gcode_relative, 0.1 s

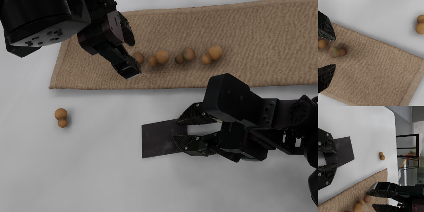R 396 89 10, 13 90 -41, 99 -14 0, 20. L 527 184 33, 12 4 -99, 93 34 13, 48. Camera 149 -211 710, 35 41 -84, 14 -91 -39

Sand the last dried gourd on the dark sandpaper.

T1 G91 G1 X0.0 Y0.0 Z0.0 A0.0 B0.0 C0.0 S19.0
T2 G91 G1 X-1.5 Y2.0 Z10.6 A-0.6 B1.0 C4.4 S49.6
